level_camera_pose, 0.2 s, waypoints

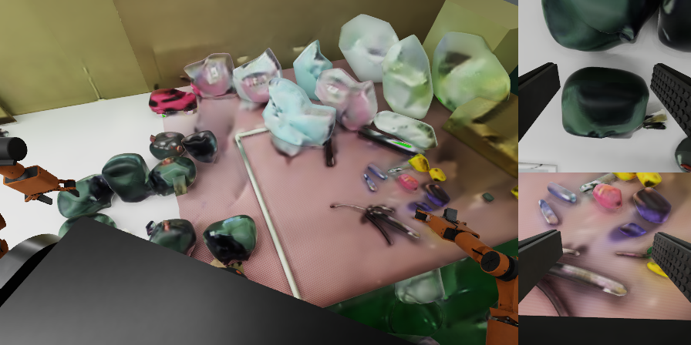R 581 746 395, 24 66 71, 95 0 -33, 73. L -655 720 436, -9 98 20, 93 1 36, 73. Base. Head 20 53. Camera 910, 0 80 61, 100 0 0
R645687349524566571595500467073 L336680359491598520593501536073 B500500500 E500500

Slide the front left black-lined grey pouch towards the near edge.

R645686349 L333689359491598520593501536073 E499500
